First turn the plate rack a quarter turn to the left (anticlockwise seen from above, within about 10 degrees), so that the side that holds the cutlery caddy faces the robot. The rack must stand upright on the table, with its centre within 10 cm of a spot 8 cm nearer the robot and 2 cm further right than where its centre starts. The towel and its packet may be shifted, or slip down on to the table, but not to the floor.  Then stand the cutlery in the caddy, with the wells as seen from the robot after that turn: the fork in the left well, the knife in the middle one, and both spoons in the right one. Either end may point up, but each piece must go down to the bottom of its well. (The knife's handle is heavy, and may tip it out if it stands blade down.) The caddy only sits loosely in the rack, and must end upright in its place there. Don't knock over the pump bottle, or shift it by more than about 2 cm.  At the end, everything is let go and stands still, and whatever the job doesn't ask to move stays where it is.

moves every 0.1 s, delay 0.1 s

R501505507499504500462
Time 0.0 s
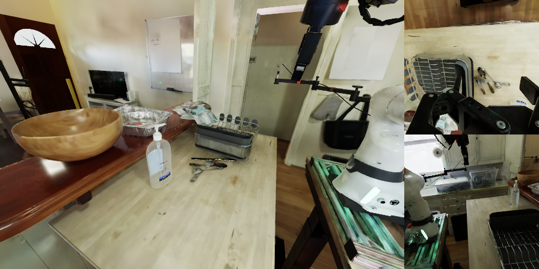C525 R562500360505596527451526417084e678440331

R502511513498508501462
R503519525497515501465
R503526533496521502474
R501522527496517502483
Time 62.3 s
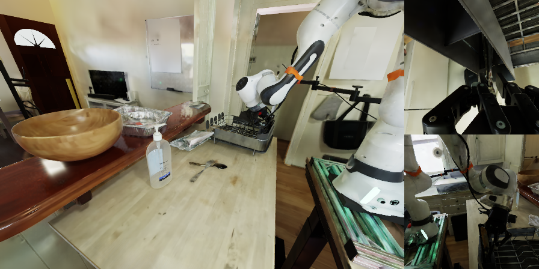C525 R601567458569563536454500589023e624441380

hold
hold
hold
hold
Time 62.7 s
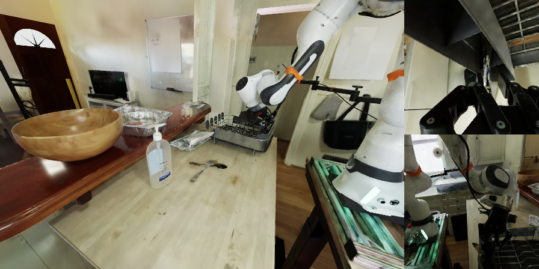C525 R601567458569563536454500589027e624441380

hold
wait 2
R492491495
R483482491
R474475483499499501500
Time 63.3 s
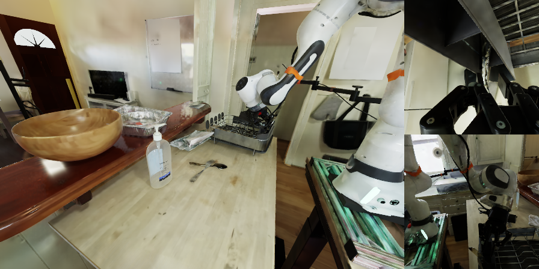C525 R600567458569563536454500589027e624440379

R468470475498499502500
R466467468496498503500
R475472473496499502500
R477477470495498503500
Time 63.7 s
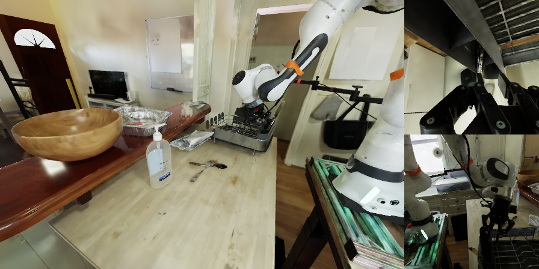C525 R590561452565565539451497587027e624439375

R478482466493497505500
R475485461491495506500
R481488466492495505500
R478491466492494507500
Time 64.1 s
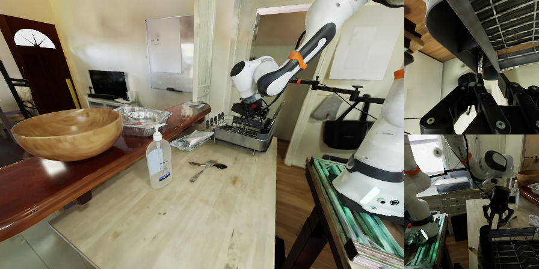C525 R582557445560570538448498586027e625437369

R474495465492494508500
R469497463491493509500
R476497469492494507500
R473498470492494507500
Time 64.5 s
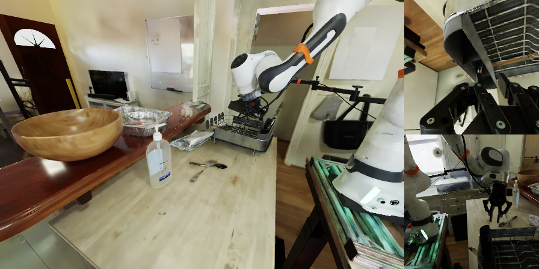C525 R574556436552576538443498582027e627435364

R470500471491493508500
R465502469490493509500
R472501474491494507500
R470502474491494507500
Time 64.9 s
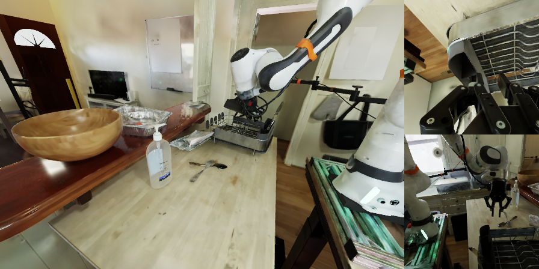C525 R564557429543582536438498578027e628435362

R466503474491494507500
R460504472490493508500
R466503477491494506500
R463505478491494506500
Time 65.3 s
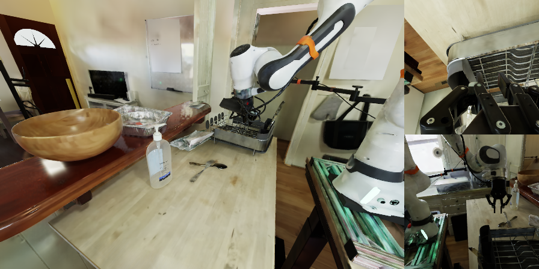C525 R555558423535587534433497574027e627435361

R460508478490494506500
R454511476488493507500
R461510479489495505500
R460513479489495505500
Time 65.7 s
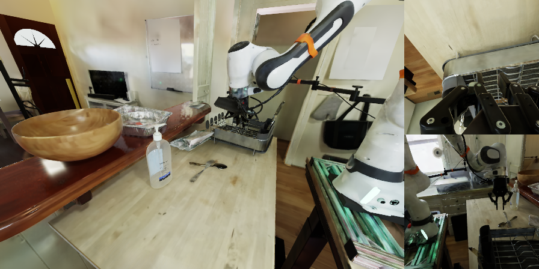C525 R545559417526591531429497570027e626435362

R458516478489494505500
R453519476489494505500
R461516479490495504500
R461519479490495504500
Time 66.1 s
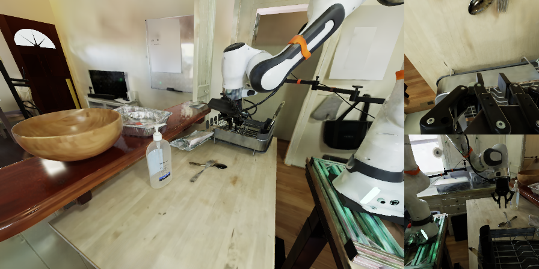C525 R535563412520594527425497566027e622437365

R460522478489495504500
R457525476489495504500
R464521479490496503500
R464524479490496503500
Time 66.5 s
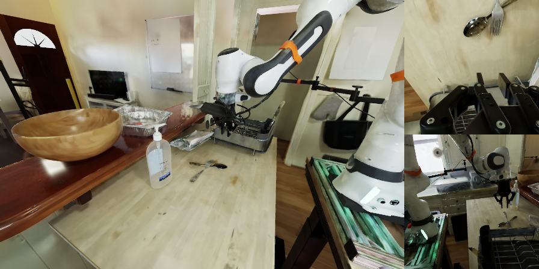C525 R526569407514597522422497562027e616440370

R463527479490496503500
R460531478490496504500
R466526482492497503500
R467529483492497502500
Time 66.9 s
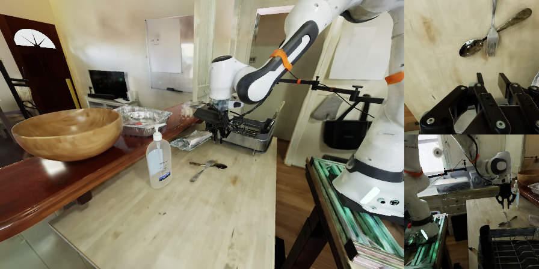C525 R518576401510598516420498559027e610444374

R467531484493496502500
R465534484494496503500
R470530488495497502500
R473529491496497502500
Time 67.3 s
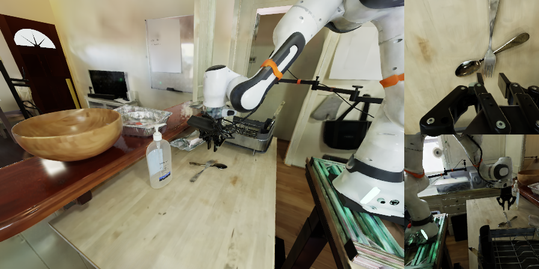C525 R510584396507599511418500557027e604450378

R476526493497498501500
R478523495497499501500
R481520495
R483517496498499501500
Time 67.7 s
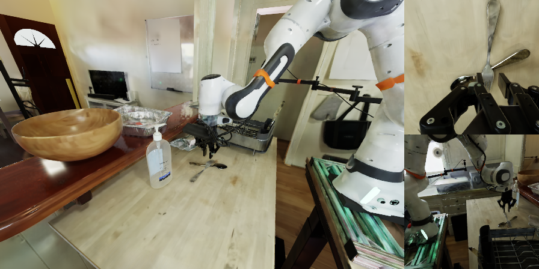C525 R506591393506600508416500555027e599455381

R485514497
R486512498
R487511499
R487511499
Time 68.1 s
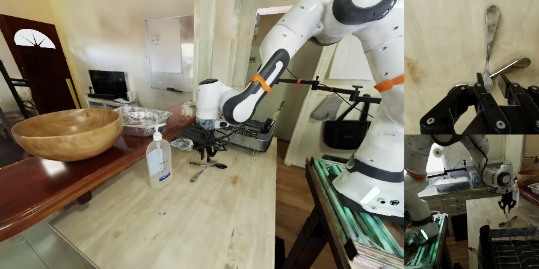C525 R503595391505600507416501554027e596458382

R487511499499500501500
R488510499
R490507500
R492505501
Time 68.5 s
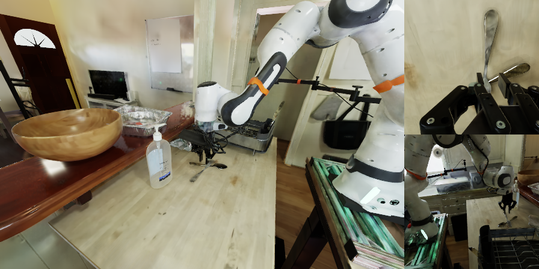C525 R502597391504600506415501553027e594459383

R493503501
R493503501
R493503501
R494503501
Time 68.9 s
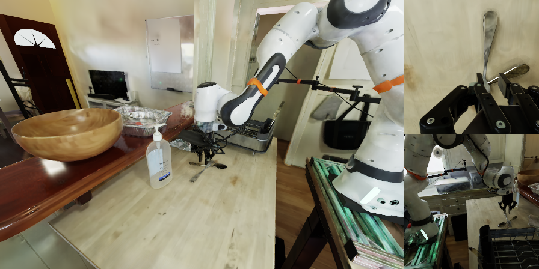C525 R501597391504600506415500553027e594460383

R496503501
R498502501
hold
hold
